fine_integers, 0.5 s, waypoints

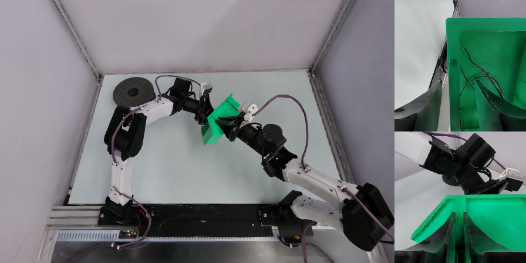R 264 -54 280, 65 76 11, 76 -65 -3, 10. L 333 -48 167, -21 -95 -23, -14 -20 97, 40. Camera -183 -6 965, 51 4 -86, 0 -100 -4
26419,-5388,28019,-15999,-7092,-17662,1006,33257,-4828,16749,17833,-2772,-861,3978

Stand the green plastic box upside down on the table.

27955,-5508,27099,-16906,-7737,-17746,0,35942,2042,17310,18526,-2931,21,3994
